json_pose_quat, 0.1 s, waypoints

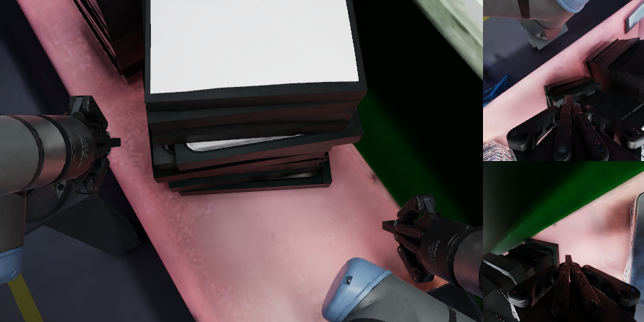R 481 -100 147, -1 48 -88, -45 -79 -42, 0. L 179 211 239, 35 26 -90, 47 78 41, 0. Camera 219 -84 831, 17 28 -95, 85 -53 0
{"right": {"position": [0.481, -0.100, 0.147], "rotation": [0.239, -0.943, 0.222, 0.060], "gripper": 0.000}, "left": {"position": [0.179, 0.211, 0.239], "rotation": [0.135, 0.277, 0.935, 0.177], "gripper": 0.000}}

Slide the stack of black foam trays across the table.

{"right": {"position": [0.484, -0.089, 0.138], "rotation": [0.247, -0.940, 0.226, 0.068]}, "left": {"position": [0.178, 0.210, 0.223], "rotation": [0.139, 0.255, 0.940, 0.177]}}
